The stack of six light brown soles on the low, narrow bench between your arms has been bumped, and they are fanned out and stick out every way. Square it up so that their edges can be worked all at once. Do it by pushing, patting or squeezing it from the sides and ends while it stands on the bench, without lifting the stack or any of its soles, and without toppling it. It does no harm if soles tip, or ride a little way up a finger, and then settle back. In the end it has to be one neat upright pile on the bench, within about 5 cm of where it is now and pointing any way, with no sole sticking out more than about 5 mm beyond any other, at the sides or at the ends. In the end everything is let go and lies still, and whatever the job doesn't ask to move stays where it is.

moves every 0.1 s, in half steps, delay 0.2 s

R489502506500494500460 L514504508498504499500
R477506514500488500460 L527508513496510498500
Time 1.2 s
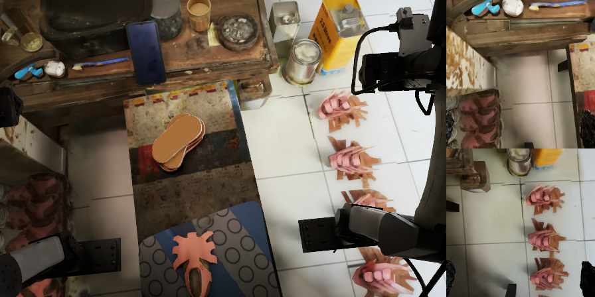C572 R576660339496589545600501507094 L390658321497587549600499507094

R449512529500474500460 L558516528492520499500
R427516541499464502460 L582522538488526497500
R404522549501452503460 L608528542486534498500
R387524553503448503474 L622528541483534500500
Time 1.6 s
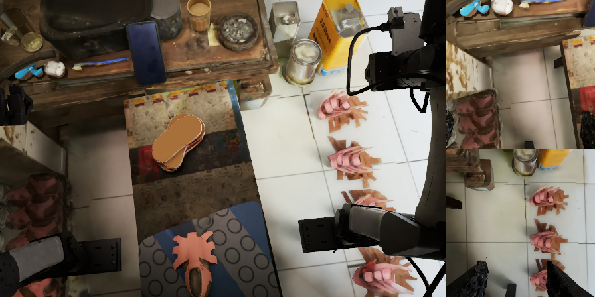C572 R571661340493590544599501514036 L395660323501588547600499499094

R374522550505444504491 L631528534484536502500
R365526544504442506500 L636530527481534503500
R359530538503442508500 L642544513478534506500
R355530532505442509500 L645552505477534510500
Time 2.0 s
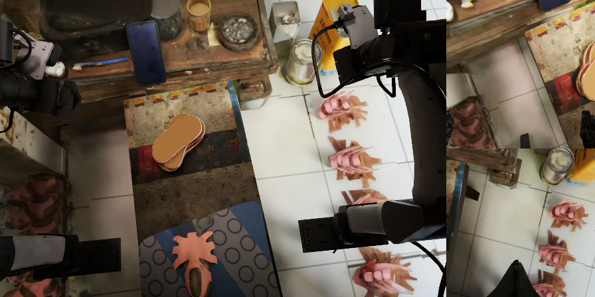C572 R554666347482591538592501539000 L417667330511593535597498475094

R354528520505444509500 L645568490475534514500
R355530512505444509500 L639576481474532515500
R370528507503452508500 L623592474475526518500
R381528505503458508500 L609602477477522519500
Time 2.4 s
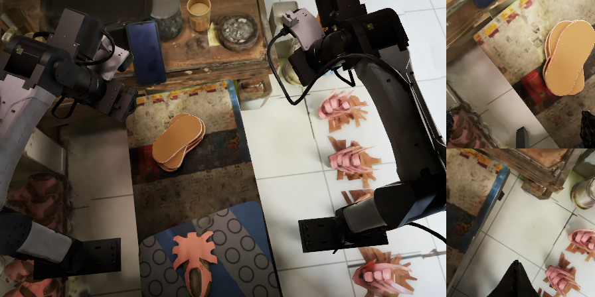C572 R532673350471591530576503564000 L443678331513597520588498453094

R404522508503466508500 L581612481479516520500
R420514511504472510500 L562622486479510520500
R441506513504480510500 L535616488482506518500
R453500513504486510500 L519604490483502515500
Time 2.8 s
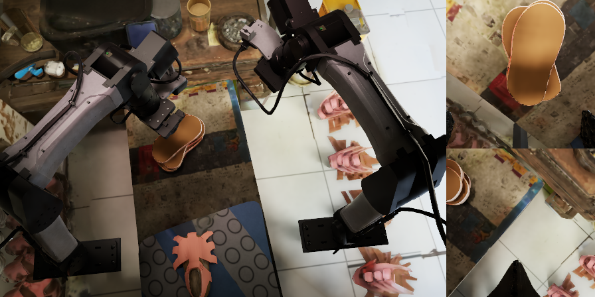C572 R516680349466591522562504579000 L461694327505600505580499440094

R463496511505490509500 L507572494489500511500
R470494509503492508500 L502550494493498508500
R475492507503494508500 L500528494495498507500
R478492506501494507500 L499520491495500507500
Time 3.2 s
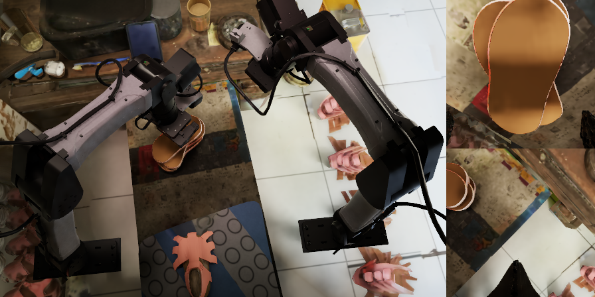C572 R512682350464591521558504581000 L465709326499600498578499438094

R479490504501494507500 L497516490495500507500
R480492502501494507500 L496514488493500506500
R480490502501494507500 L495514487493500506500
R481490503502494505500 L495512487493500506500
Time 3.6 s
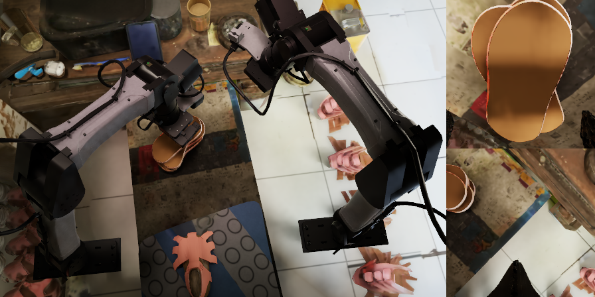C572 R511682351463591521558504582000 L465711327499600498579500438094

R486492503502496505500 L495512487493500506500
R493496501 L494508489496500505500
L493504491
L494500493
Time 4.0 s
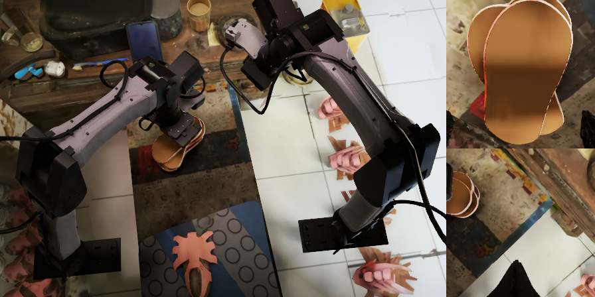C572 R509681351460589521556505583000 L465712327498600497578500438094

L495498496
L495498496
L497498497
L497498497
L499498497
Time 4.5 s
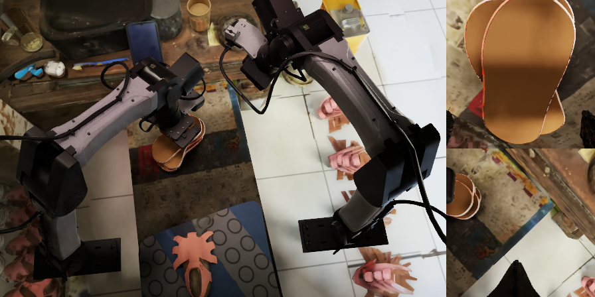C572 R508681351460589521555505583000 L465713326497600496579500438094

hold
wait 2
L500510500
L500520500
L505540504503500497500
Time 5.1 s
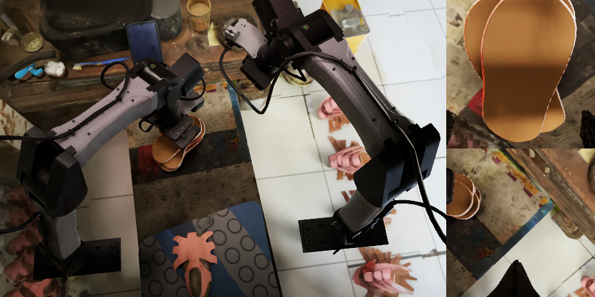C572 R508681351460589521555505583000 L465713325496600496579500438094

L512554513507500494500
L519562523510500491500
L525566530513500488500
L529564535513498488500
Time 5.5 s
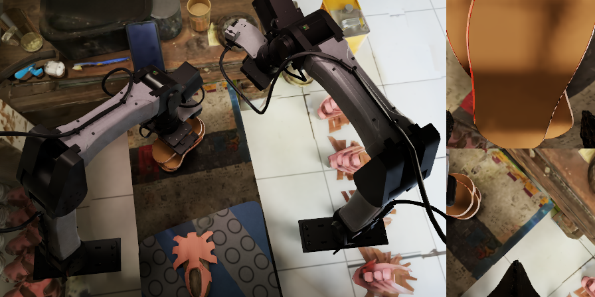C572 R508681351460589521555505583000 L463719323494600493578500438094

L532558539513498488500
L537546547517500485500
L539538548519500484500
L540528551519500484500
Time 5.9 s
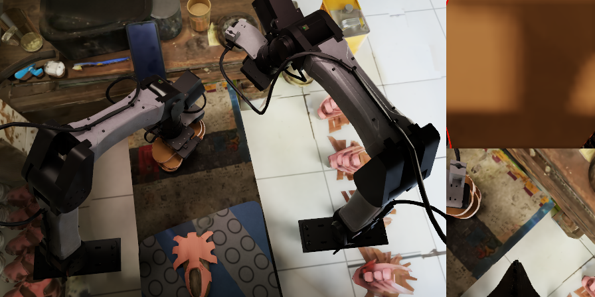C572 R509682351460589521555505583000 L464728324496600495579500438094

L541522553520500482500
L538518550520500482500
L537512547519500484500
L531510541517500485500
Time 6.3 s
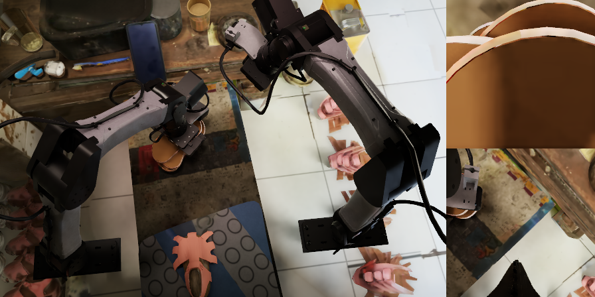C572 R509682351460589521555505583000 L468732329501600501579500438094

L526508537513500488500
L520508530510500491500
L516506524509500493500
L515504521507500492500
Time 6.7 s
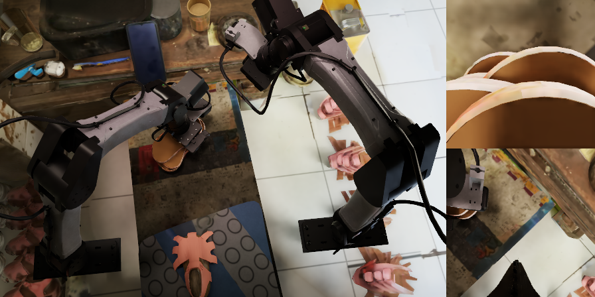C572 R509682351460589521555505583000 L470733332505600505579500438094

L515504521507500492500
L513504521507500494500
L510504517506500496500
L506502511
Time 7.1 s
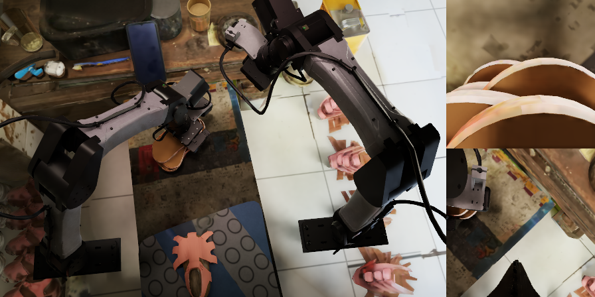C572 R509682351460589521555505583000 L471733333506600507579500438094

L505500509
L502498505
hold
hold
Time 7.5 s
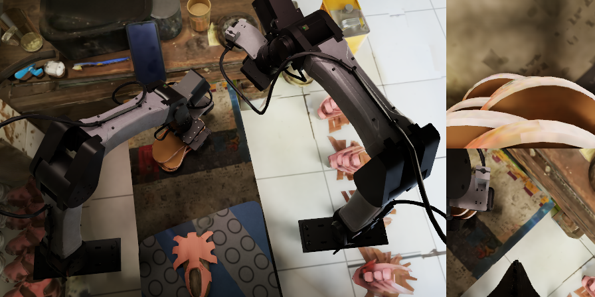C572 R509682351460589521555505583000 L472734334507599509579499438094

hold
L499498502500500500495
L499498502500500500495
L500498500500500500492
L501498498500500500492
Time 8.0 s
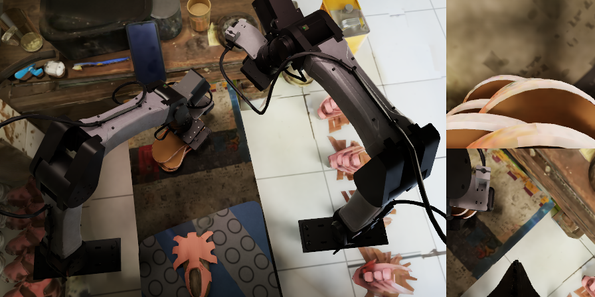C572 R509682351460589521555505583000 L472734334507599509579500438091

L500498500500500500492
L500498500500500500492
L500498500500500500492
L500498500500500500492
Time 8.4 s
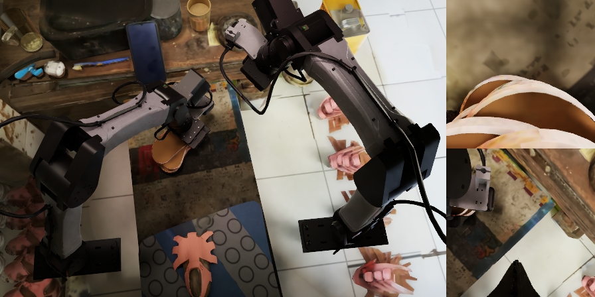C572 R509682351460589521555505583000 L472734334507599509579500438080

L500498500498500499492
L502498501498500499492
L503498499501500498495
L504498502501500498495
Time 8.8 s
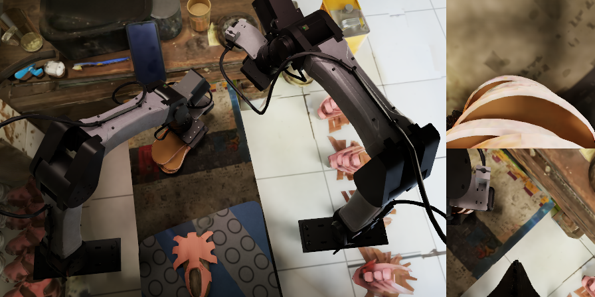C572 R509682351460589521555505583000 L472734334507599509579500438074

L502498501501500498506
hold
hold
hold
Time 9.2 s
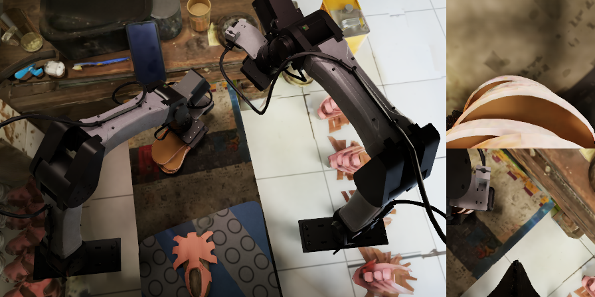C572 R509682351460589521555505583000 L472734334507599509579500438074

L500500500500500500520
L500500500500500500520
L500500500500500500512
hold
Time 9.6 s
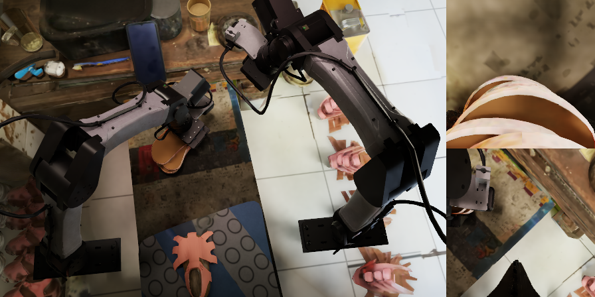C572 R509682351460589521555505583000 L472734334507599509579500438086

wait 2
L500476500506500496500
L502452501510500491500
L495452485513502490500
L490452472516502487500
L482464458517504485500
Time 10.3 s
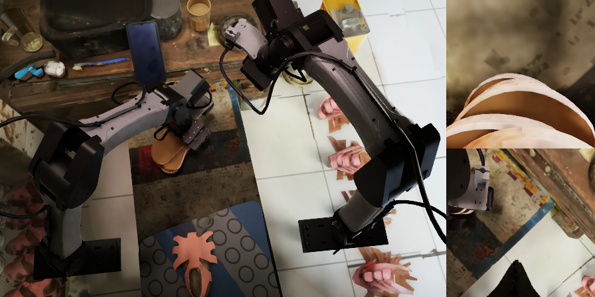C572 R509681351460589521555505583000 L472733334508599510579500438092

L482476454519504484500
L482486454523504481500
L485488457526504478500
L486486471527502476500
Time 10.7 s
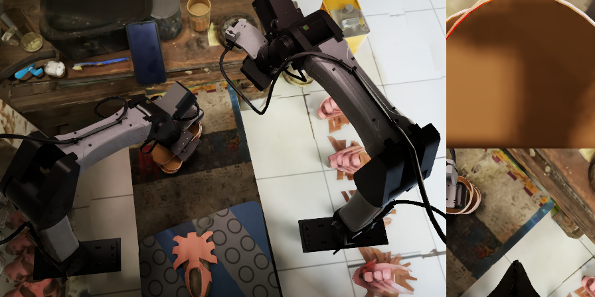C572 R509681351460589521555505583000 L466731325511598514578500438092

L489484480527500476500
L490484498526498478500
L487484510524494479500
L490484520519492484500
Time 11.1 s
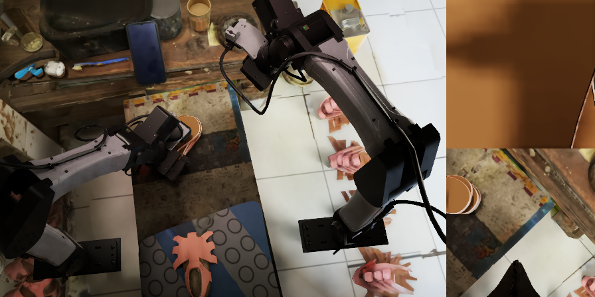C572 R509681351460589521555505583000 L460732317518596521578499437092

L489484526516492487500
L498494516510496491500
L504506502506500496500
L507504499
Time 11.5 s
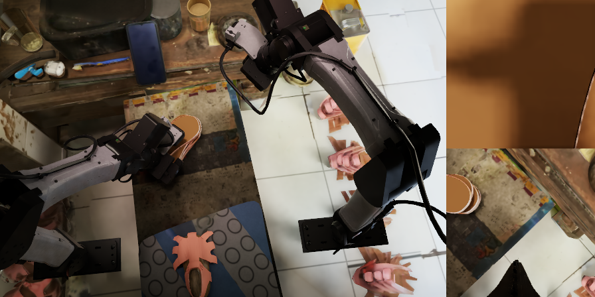C572 R509681351460589521555505583000 L457733317521594526579499439092

L506502500
L506500502
L504500502
hold
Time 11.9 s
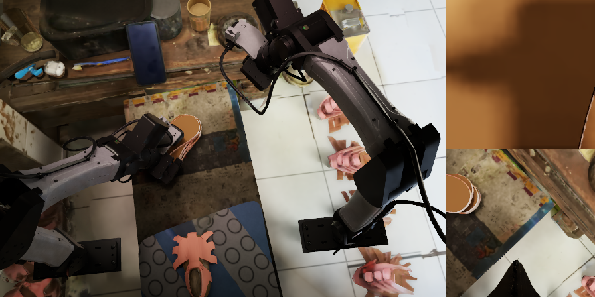C572 R509681351460589521555505583000 L457733317522594527579499439092

hold
hold
hold
L504498502
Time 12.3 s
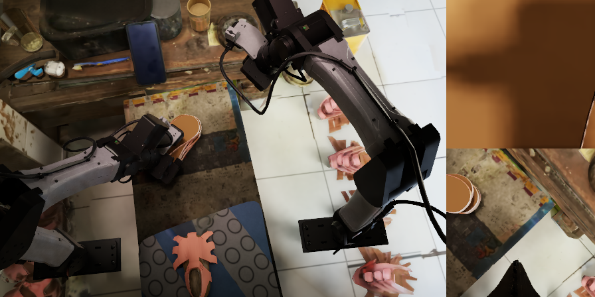C572 R509681351460589521555505583000 L457734317522594528579499439092

hold
hold
hold
hold
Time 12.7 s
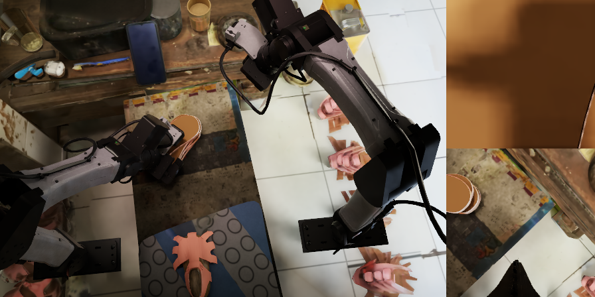C572 R509681351460589521555505583000 L458734317523593528579499439092

L501498498500500500495
L501498498500500500495
L500498500500500500492
L498498499500500500492
L498498499500500500492
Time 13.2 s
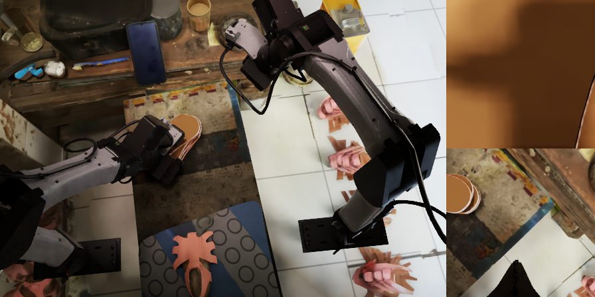C572 R509681351460589521555505583000 L458734317523593528579499439087

L498498499500500500492
L498498499500500500492
L499498502500500500492
L500498500500500500492
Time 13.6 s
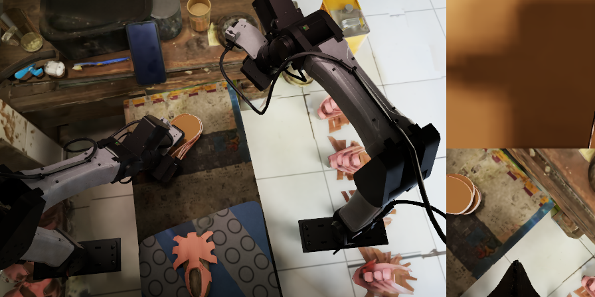C572 R509681351460589521555505583000 L458734317523593528579499439076

L500498500500500500492
L498498499500500500492
L500498500500500500492
L500500500500500500495
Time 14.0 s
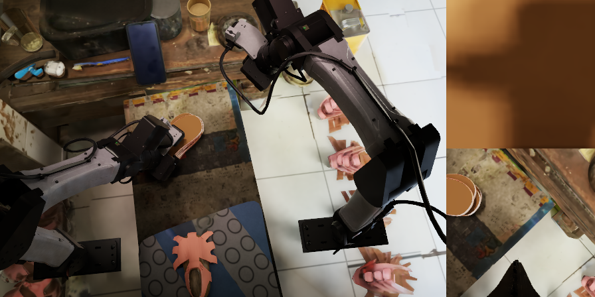C572 R509681351460589521555505583000 L458734317523593528579499439065

L497500501500500500495
L500500500500500500506
L500500500
hold
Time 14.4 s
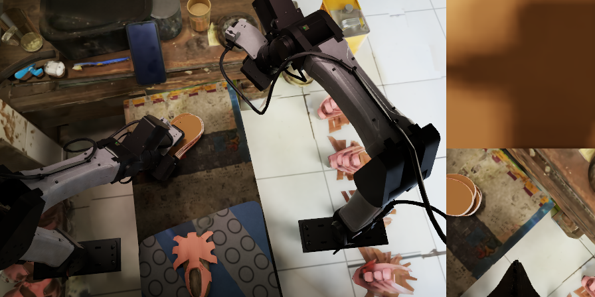C572 R509681351460589521555505583000 L458734317523593528579499439065

hold
R499512491486512498540 L499500502500500500523
R500526485473526498540 L500500500500500500523
R491554479448554496540 L500500500500500500513
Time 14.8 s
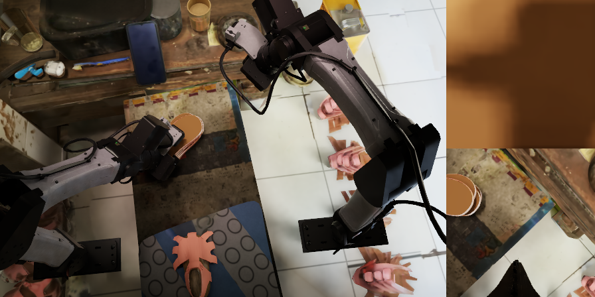C572 R509681351460589521555505583007 L458734317523593528579499439069

R481580473426578496540
R460612482410602493540 L499500502
R447632483402618490528 L499498502
R430636487405628489512 L503498503501500498500
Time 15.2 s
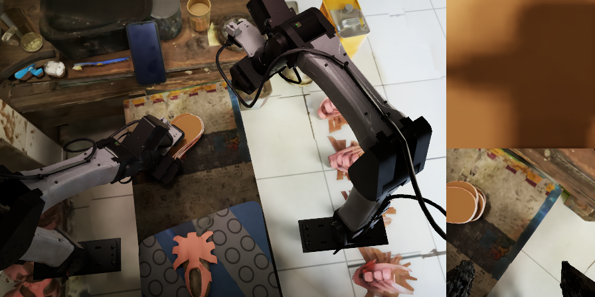C572 R507687350464592514574519565074 L458734317523593529579499439087

R420634489411632490500 L504496506503500497500
R418626484419626486500 L506496507
R418624484427622483500 L507496509506500496500
R418614479438604483500 L509498510507500494500
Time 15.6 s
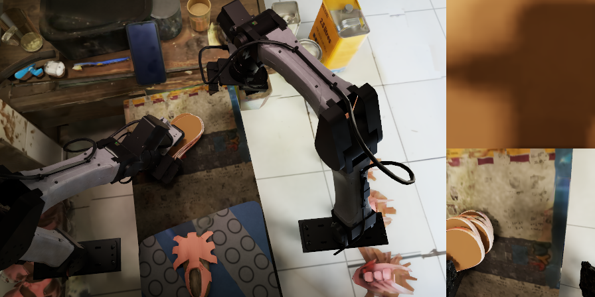C572 R498707351471595494595529504094 L458733317523593529579499439087

R419608471446588484500 L510498513507500492500
R424590463458564487500 L512498513507500492500
R429576456466548488500 L512496513509500493500
R436556450471532491500 L512496513509500493500
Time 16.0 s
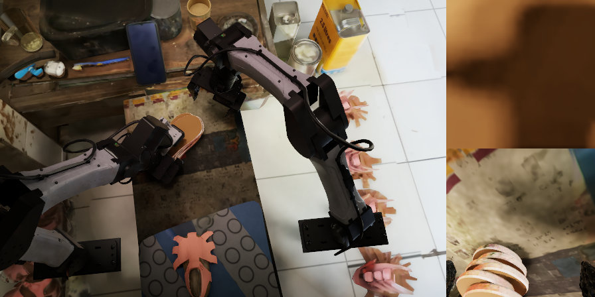C572 R487723349473595483587516453094 L458734317524592530579499439087

R442546446475522492500 L510498513507500494500
R452540444478516491500 L510496513507500494500
R460540445480512490500 L510498513507500494500
R468542450480510490500 L509500510507500494500
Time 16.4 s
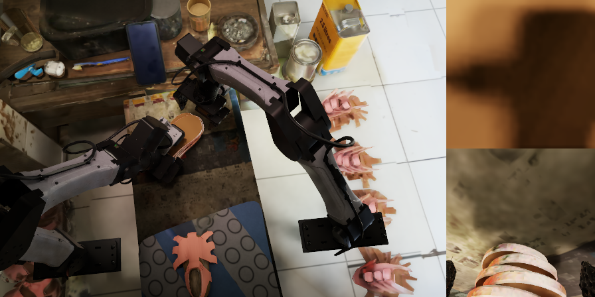C572 R477728343473594479580510441094 L459734318526591532579499439087

R475544455480508490500 L507500509506500496500
R485542463482508491500 L507498509506500496500
R491540470482508491500 L507498509504500495500
R495536474484506491500 L506500507
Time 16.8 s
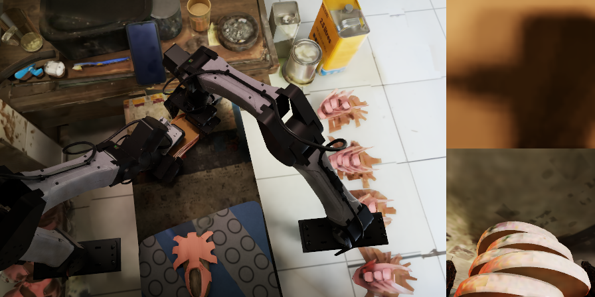C572 R472730337474594477579506439094 L459734319527590533579499439087

R498536478486504492500 L505500504
R500536478486504492500
R499536480486504492500
R500536478486502492500 L499504497
